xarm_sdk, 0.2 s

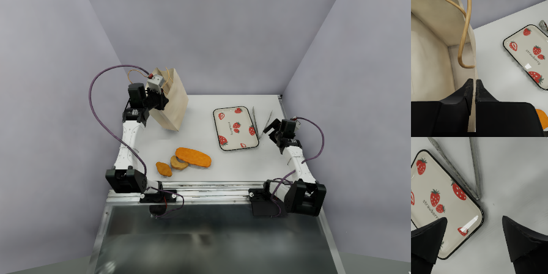R 313 -353 157, 72 -23 -66, -57 -74 -36, 87. L 412 239 351, 83 -43 -36, -45 -89 3, 3. Camera -172 46 972, 50 -1 -86, -1 -100 0
right.set_servo_cartesian([313.2, -352.8, 156.8, -151.1, -41.1, -57.5])
right.set_gripper_position(850)
left.set_servo_cartesian([411.8, 238.9, 351.2, 174.9, -68.8, -22.2])
left.set_gripper_position(26)

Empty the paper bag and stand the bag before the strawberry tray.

right.set_servo_cartesian([313.4, -352.8, 157.0, -151.0, -41.1, -57.6])
left.set_servo_cartesian([415.0, 248.2, 360.2, 183.8, -70.8, -28.0])
left.set_gripper_position(0)
